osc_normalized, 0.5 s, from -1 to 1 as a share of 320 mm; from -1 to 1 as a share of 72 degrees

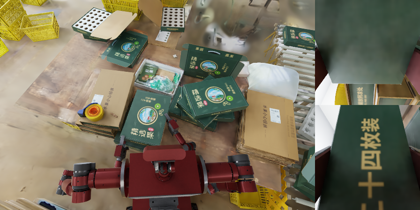R 474 -62 184, 90 44 1, 2 -2 -100, 66. L 312 269 175, 99 -16 4, 3 -2 -100, 66. Camera -113 31 1389, 50 -2 -86, -5 -100 0

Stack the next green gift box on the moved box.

[-0.014, 0.100, -0.188, 0.014, 0.030, 0.056, 0.48, -0.093, 0.056, -0.156, 0.008, 0.026, 0.064, 0.47]
